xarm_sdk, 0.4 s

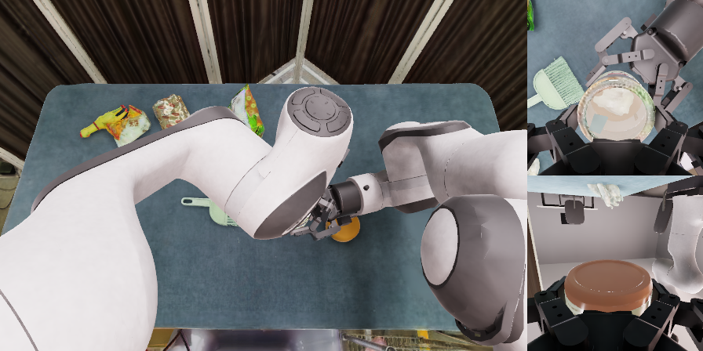R 414 -100 160, -26 96 10, -97 -26 0, 81. L 416 -106 217, 0 0 -100, -54 -84 0, 81. Camera 228 -46 826, 38 0 -93, -1 -100 0
right.set_servo_cartesian([413.9, -100.0, 159.8, 0.4, 84.1, 105.3])
right.set_gripper_position(813)
left.set_servo_cartesian([416.0, -105.9, 216.5, -180.0, 0.1, -32.7])
left.set_gripper_position(812)

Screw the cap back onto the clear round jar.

right.set_servo_cartesian([414.1, -99.8, 159.7, 0.4, 84.2, 105.3])
right.set_gripper_position(416)
left.set_servo_cartesian([416.7, -106.5, 211.2, -179.8, 0.1, -32.7])
left.set_gripper_position(413)
